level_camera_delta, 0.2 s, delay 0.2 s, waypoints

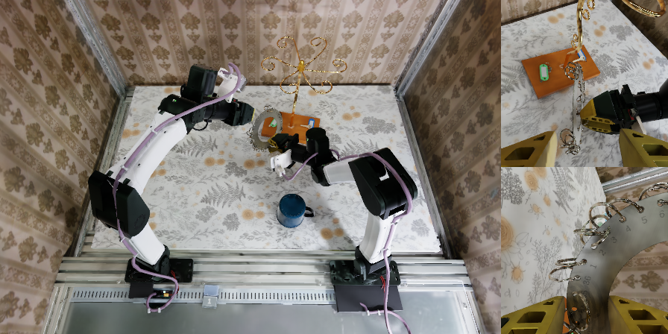R 55 855 570, -80 31 52, -10 -91 40, 28. L -27 677 569, 68 60 44, 70 -33 -64, 39. Camera 966, -2 87 49, 100 2 0

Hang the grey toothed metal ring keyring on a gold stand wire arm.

R486475506514496508472 L501506508501502508501
